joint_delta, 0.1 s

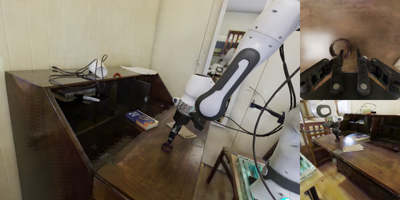R joints -5 2 -3 -159 1 172 -5, 425 -60 28, 17 -2 -98, -7 -100 1, 31. Camera 341 583 428, 32 -89 -32, -91 -39 17

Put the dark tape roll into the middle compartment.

R491560520516537541478501
